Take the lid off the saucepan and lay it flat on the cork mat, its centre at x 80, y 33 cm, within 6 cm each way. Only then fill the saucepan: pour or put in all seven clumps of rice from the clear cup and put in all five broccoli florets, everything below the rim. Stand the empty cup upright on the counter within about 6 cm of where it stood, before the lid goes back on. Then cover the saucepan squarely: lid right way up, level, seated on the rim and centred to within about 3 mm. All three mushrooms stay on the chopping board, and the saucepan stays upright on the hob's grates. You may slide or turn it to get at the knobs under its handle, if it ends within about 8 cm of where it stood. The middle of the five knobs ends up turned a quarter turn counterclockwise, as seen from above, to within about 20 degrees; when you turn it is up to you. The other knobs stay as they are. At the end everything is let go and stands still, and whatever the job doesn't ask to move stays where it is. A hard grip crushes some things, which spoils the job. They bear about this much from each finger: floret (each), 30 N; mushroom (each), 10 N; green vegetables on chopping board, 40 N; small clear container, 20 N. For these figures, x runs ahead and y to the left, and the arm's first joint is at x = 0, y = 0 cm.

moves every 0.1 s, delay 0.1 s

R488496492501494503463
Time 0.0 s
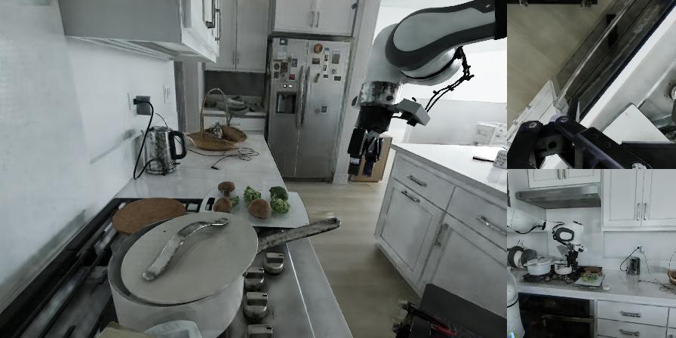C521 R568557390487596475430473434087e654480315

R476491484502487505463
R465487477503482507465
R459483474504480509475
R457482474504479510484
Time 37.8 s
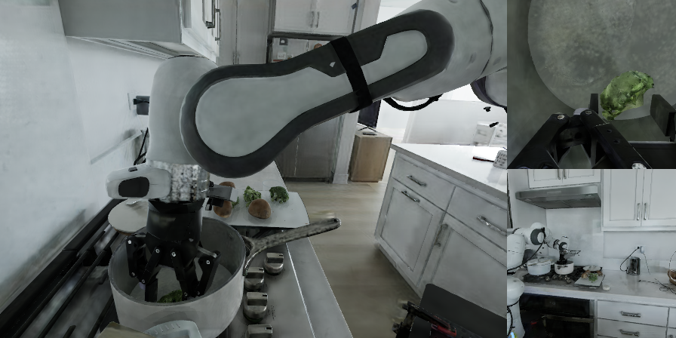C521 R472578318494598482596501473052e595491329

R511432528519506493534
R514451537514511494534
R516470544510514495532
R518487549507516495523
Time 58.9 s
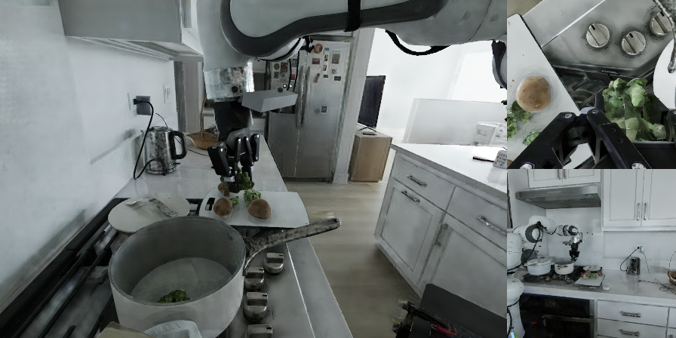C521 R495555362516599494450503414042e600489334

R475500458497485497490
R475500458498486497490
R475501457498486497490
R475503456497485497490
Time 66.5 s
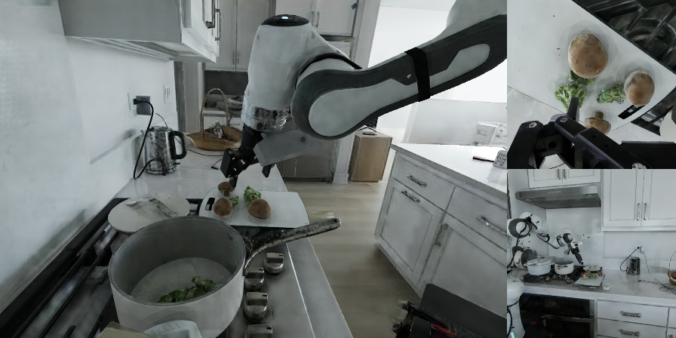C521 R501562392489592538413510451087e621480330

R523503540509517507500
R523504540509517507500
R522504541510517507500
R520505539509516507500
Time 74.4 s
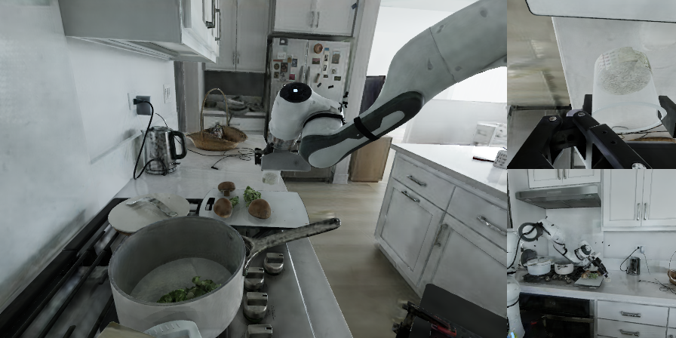C521 R520576452496579562400499495063e611486344

R504493495498500498500
R503493497
R503495499
R502498501
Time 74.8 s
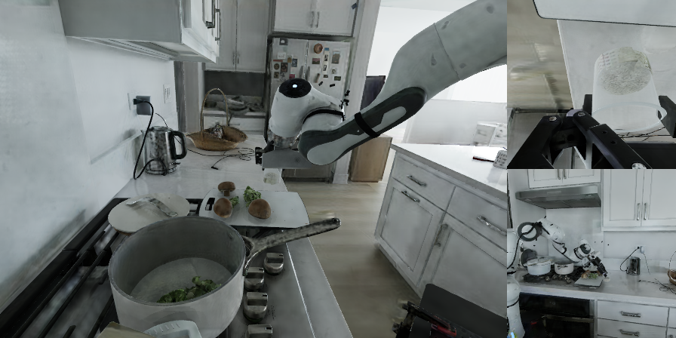C521 R521574450497580560400500495063e612486343

R502501502
R501502502
R500502501
R499502500
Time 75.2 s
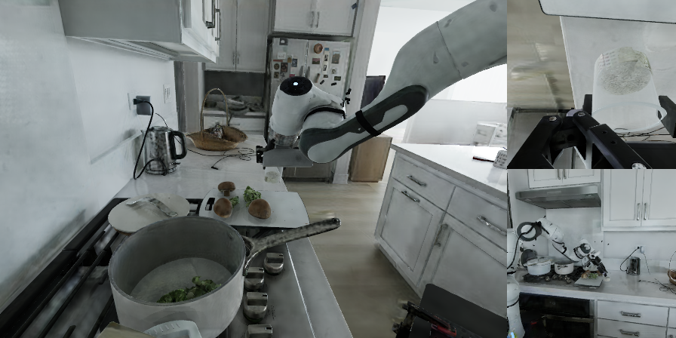C521 R522574451497580560400500495063e612485343

R499502500
R499502500
R499502500
R499502500
R499502500
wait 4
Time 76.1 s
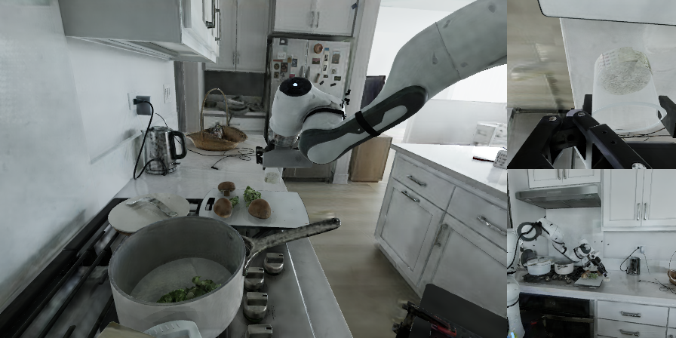C521 R521575451497580560400501495063e612485343

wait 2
R494494488496501501500
R489488475493502502500
R485482464490503501500
R485476458489504500500
R486474455488504500500
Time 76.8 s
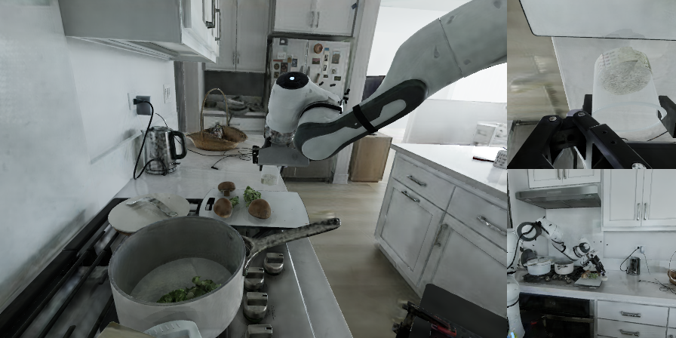C521 R517573443497585553400497498063e613485342

R487474455488504500500
R487476456487504500500
R487478456487504500500
R486479457487504500500
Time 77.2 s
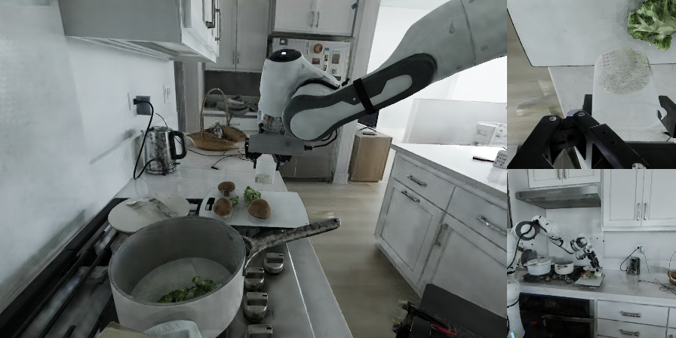C521 R512567429498591542400496504063e613484339

R486480457488504500500
R486480456488504500500
R486480456488504500500
R485480456487505500500
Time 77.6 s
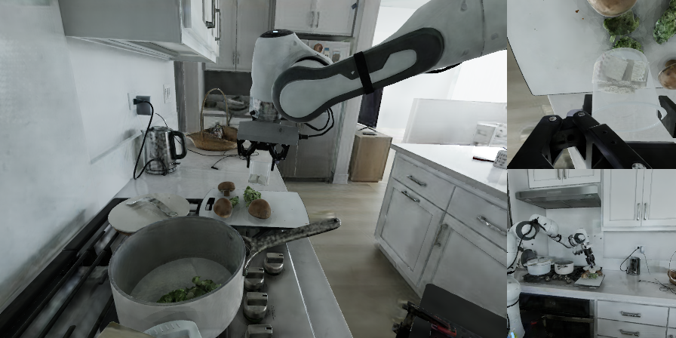C521 R507562415498595530400495508063e613484337

R485481456487505500500
R484482457487506500500
R483484457488506500500
R481486457488507500500
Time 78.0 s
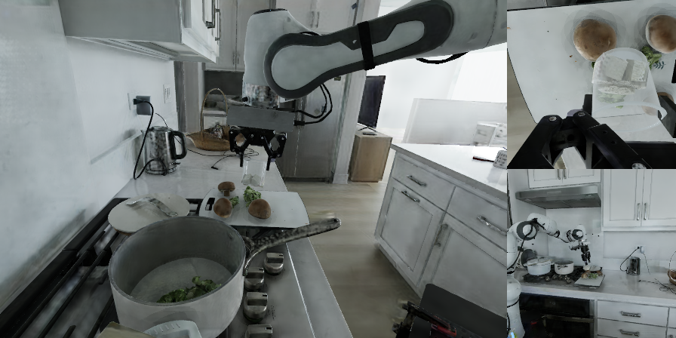C521 R503557402498599517401496511063e612484336

R480488457488507500500
R479489457487508500500
R479489457487508500500
R480489458488508500500
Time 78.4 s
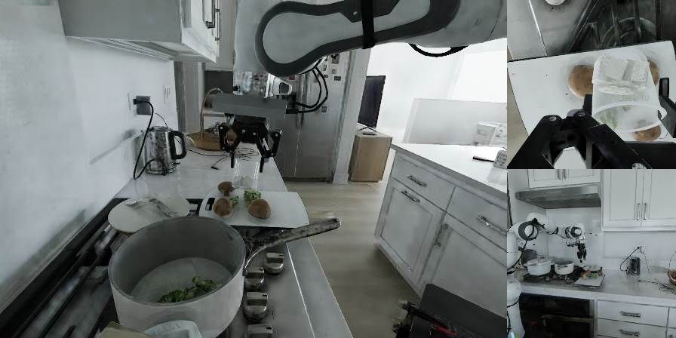C521 R497554388497600504401496516063e610485336

R480489458488507500500
R480489457488507500500
R480488457487507500500
R480490456487508500500
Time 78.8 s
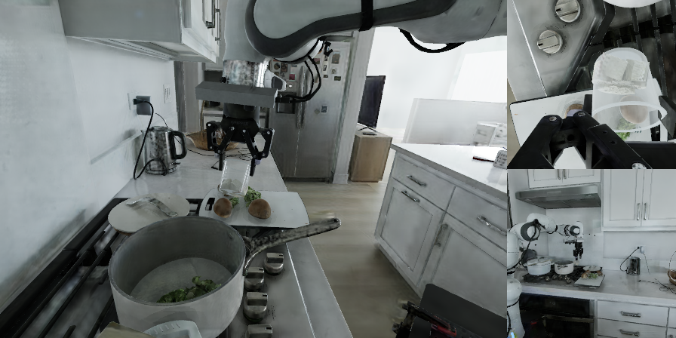C521 R492551374495600492402497521063e607486336

R480492456487508500500
R481494456487508499500
R482497455484506501500
R482499455481504502500
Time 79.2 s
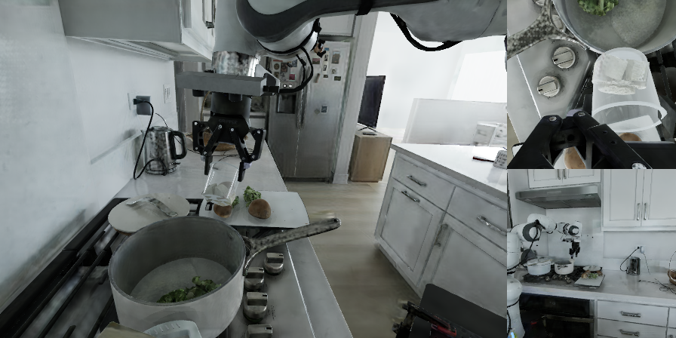C521 R486549360492597478404498526063e605486335

R483502455479503503500
R484504456478503504500
R486507456478502505500
R487509457478501506500
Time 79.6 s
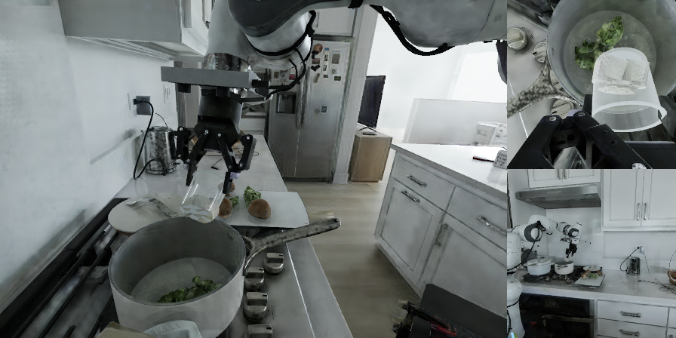C521 R481549344488590457404500528063e603487336

R487510460479501506500
R487510465482502506500
R489509473485502505500
R491508478485502505500
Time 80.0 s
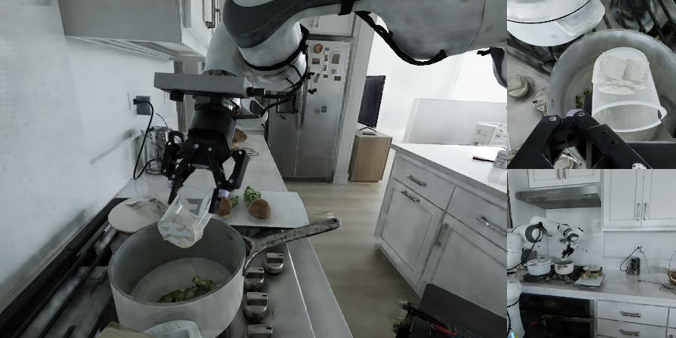C521 R477552332484578440404501528063e603488336

R493507482485502506500
R494507486486502506500
R495506492490502504500
R496505495486502505500
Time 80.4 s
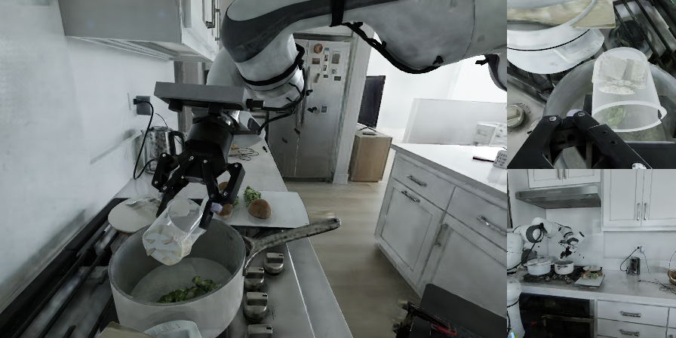C521 R476553326481568429404501527063e602488337

R496503495481502506500
R497503496477502507500
R499504497474501507500
R501504497473500507500
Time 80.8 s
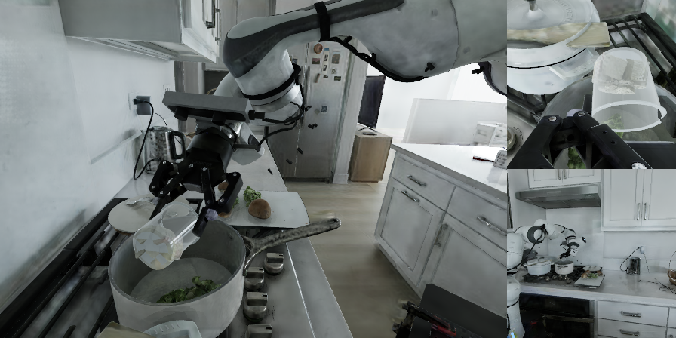C521 R474553324475550417404500529063e600490340

R501503496473500507500
R501502495473500508500
R501501494472500508500
R501500496479500505500
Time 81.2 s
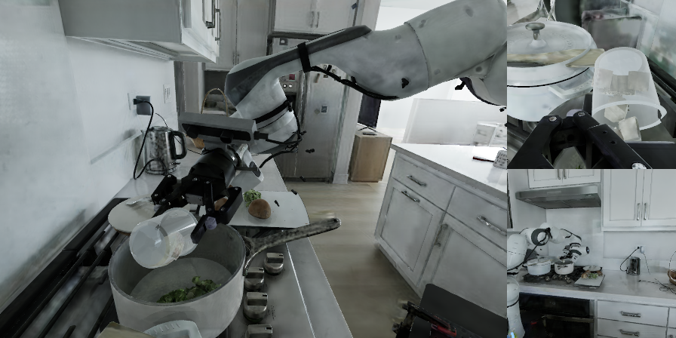C521 R473554322471524407404499529063e597493344

R502501499487500503500
R502499500493500501500
R503497500497499500500
R504497500
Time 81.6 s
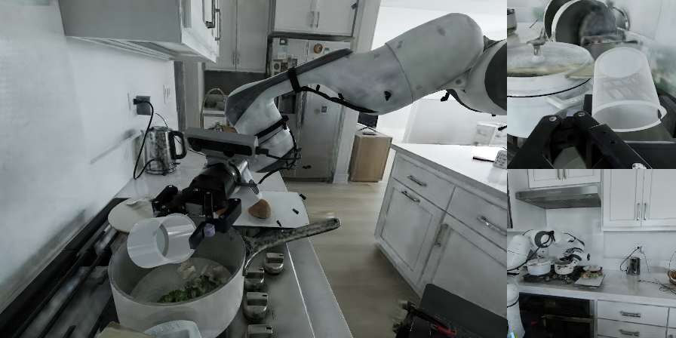C521 R473555321471513405404500530063e595495347

R504497500
R503498501
R502499502
hold
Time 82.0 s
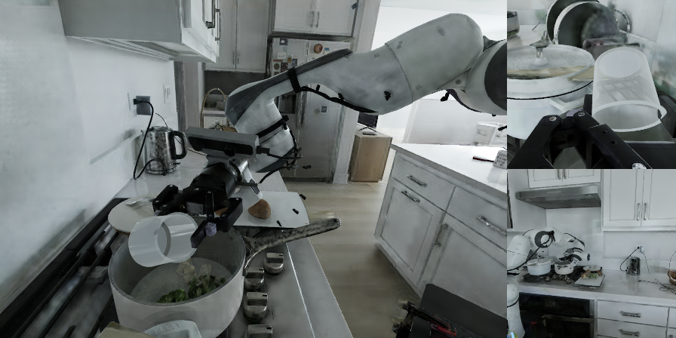C521 R474554321471512405404500529063e595495347

hold
hold
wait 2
R503496509508500497500
R506492519516500494500
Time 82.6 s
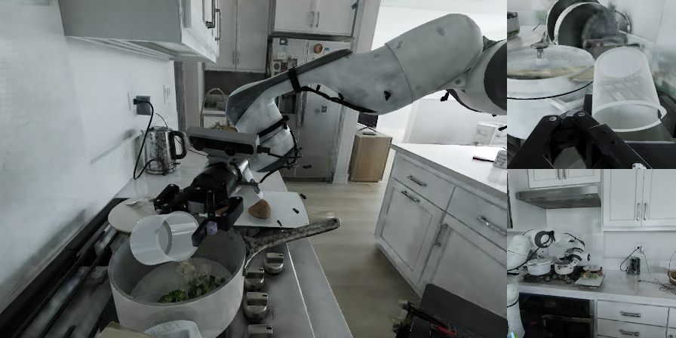C521 R474554322471512405404500529063e596495347

R509488529524500492500
R510486535529501491500
R508487536531502491500
R507490535531502491500
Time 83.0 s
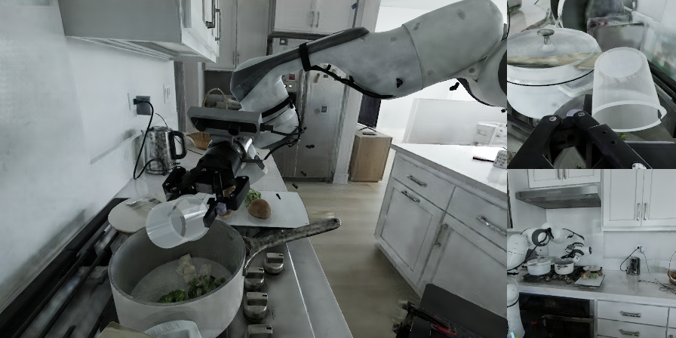C521 R478549331475534410404501527063e600492345

R507496538529502493500
R508500543528501494500
R507503542524500496500
R508506545522499497500
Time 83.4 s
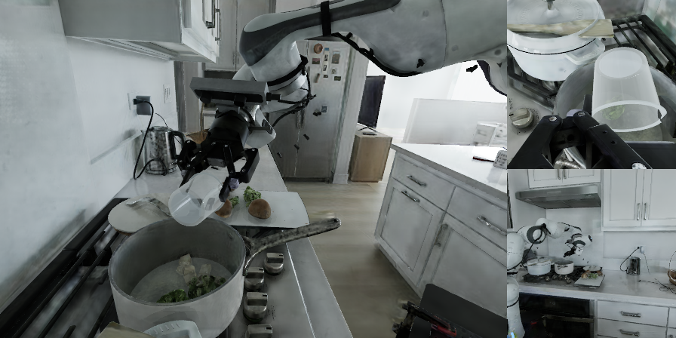C521 R482547342478558421404500527063e603489343

R509507546521499497500
R511508547521498497500
R513507548521497497500
R514507548521497497500
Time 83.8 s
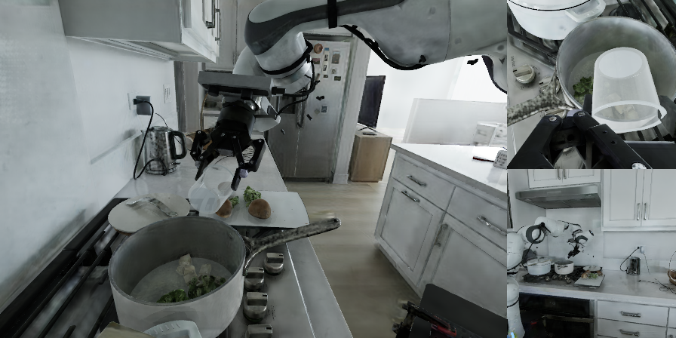C521 R486549355480572433403497526063e604489344

R515506548521496498500
R516506548521495498500
R516507549521494498500
R515507549521494499500
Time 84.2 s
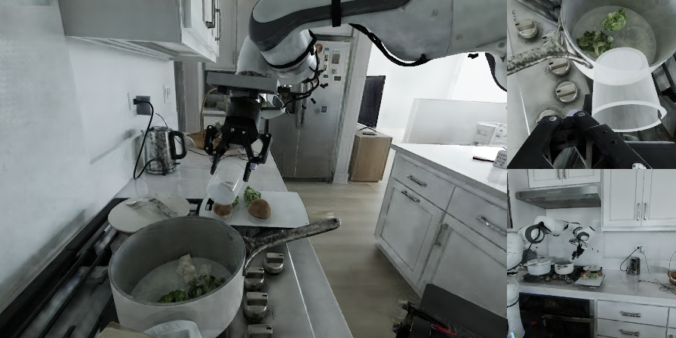C521 R491551369484583447403497524063e605489344

R514508549521494499500
R513508549522494499500
R510508546521494500500
R510508546522494500500
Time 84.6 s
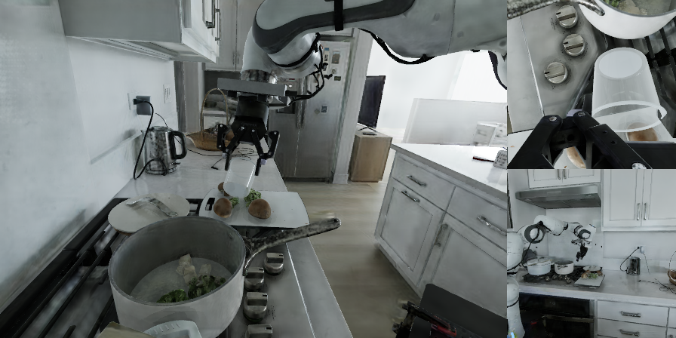C521 R497553383489592462402496520063e606488344

R510509547523494500500
R508507536518494500500
R509508535519494500500
R511509539520494500500
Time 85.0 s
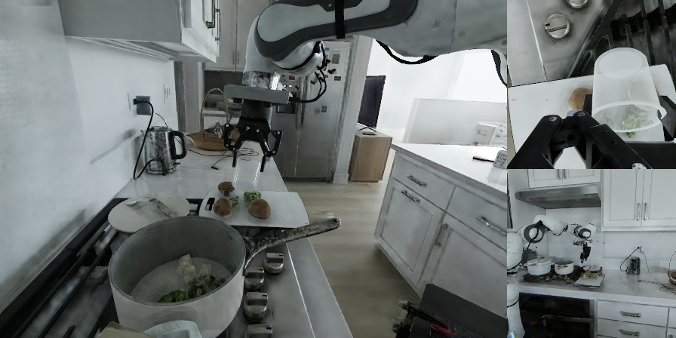C521 R500556395491597477401495516063e606488344

R512509540521493499500
R514510542522493499500
R515510544523492499500
R515510542522492499500
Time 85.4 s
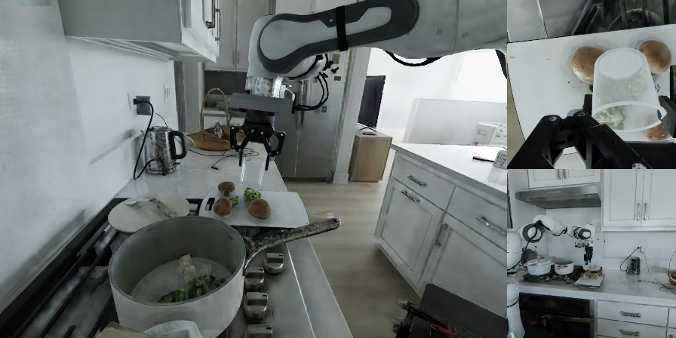C521 R504559408494600495401495513063e608487343

R515510542522492499500
R515510542522492499500
R514510541521492499500
R514510541521492498500
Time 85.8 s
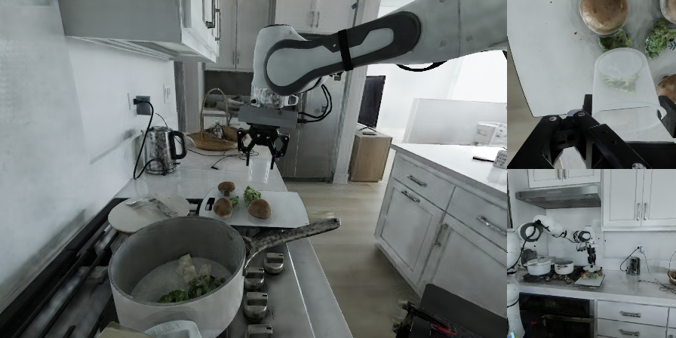C521 R509563421496599514401495509063e609486342

R514510542522492498500
R513510541522492498500
R513510540521492498500
R512510539521493499500
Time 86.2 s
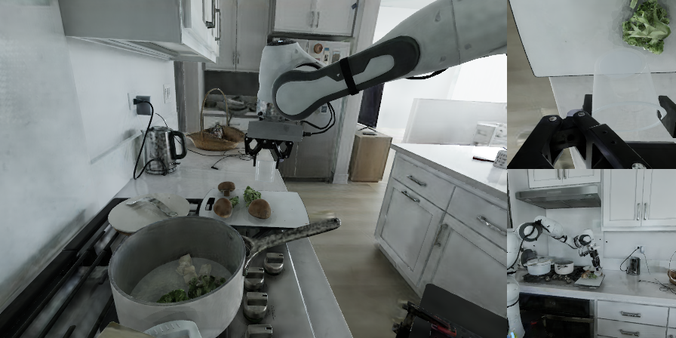C521 R514568435499594533400497503063e611486343

R511509538521493499500
R510514536522493499500
R508518534523492498500
R502515521517493499500
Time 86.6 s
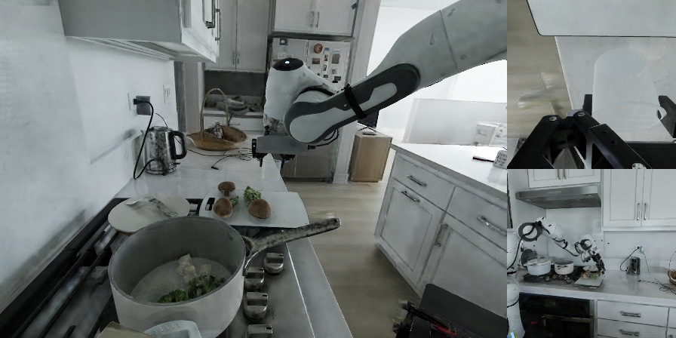C521 R520572448500586552400500500063e611486344

R497522514511494500500
R494526511507495500500
R492521509505495500500
R490523506504495500500
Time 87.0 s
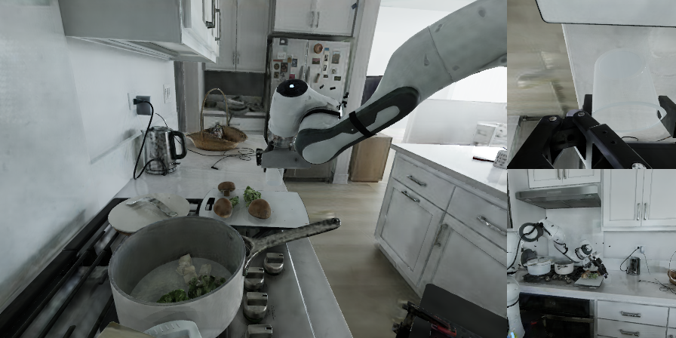C521 R523579453500582558400501499063e610487345

R489523503503495501500
R488522502503495501500
R489518501503495501500
R489515501503495501500
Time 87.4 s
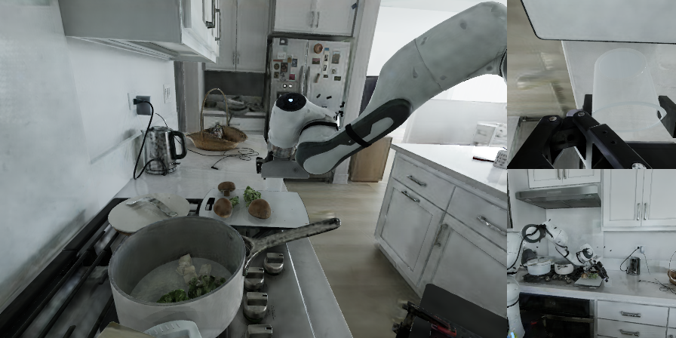C521 R523587454500582558400501499063e607489347

R489512500503495500500
R489510499503495500500
R488509499503495501500
R488508499503495501500
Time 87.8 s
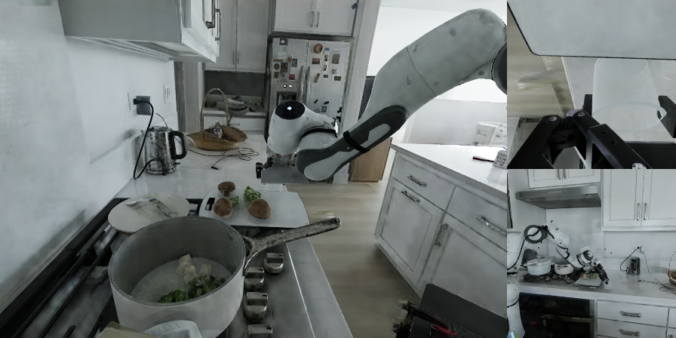C521 R523590454500582558400501499063e606490348

R489508499503495501500
R489508499503495500500
R489506499503495500500
R488503498503494500500
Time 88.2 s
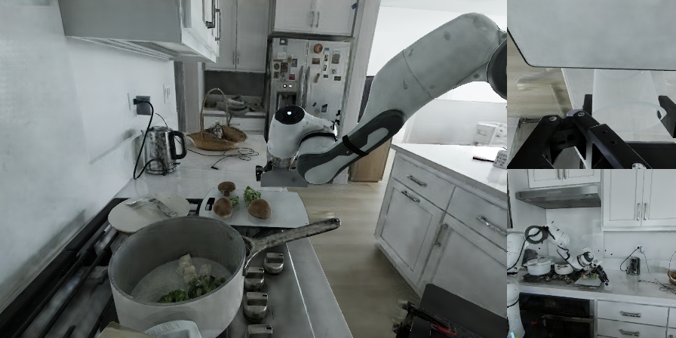C521 R523593454500581558400501499063e605490349

R488501498503494501500
R489502498503495501500
R489502498503495501500
R489502498502495500524
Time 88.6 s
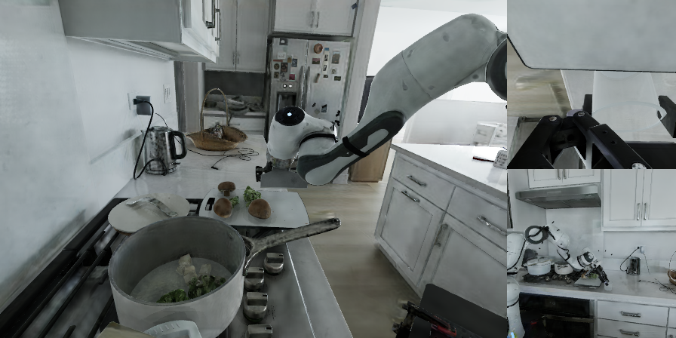C521 R523593454499581559400500498063e604491349

R491501498502496500524
R494501498501497500523
R497500500501498500514
R500499501500499500505
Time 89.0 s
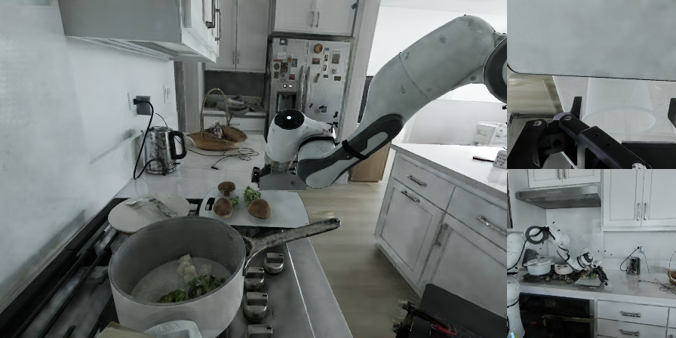C521 R520594453497580560400500494087e604491349

R501498501
R501498501
hold
hold
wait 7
